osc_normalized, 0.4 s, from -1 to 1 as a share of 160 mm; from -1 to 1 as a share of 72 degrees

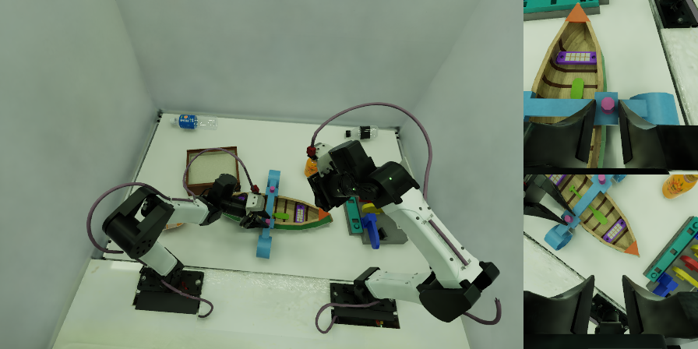R 197 -136 275, 43 37 -83, 65 -76 0, 37. L 201 14 89, -6 -95 -30, -100 6 1, 29. Camera -195 21 944, 56 2 -83, 7 -100 2

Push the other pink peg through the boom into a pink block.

[0.000, 0.000, 0.000, 0.000, 0.000, 0.000, 0.15, -0.001, 0.251, 0.080, 0.013, 0.005, -0.003, 0.30]
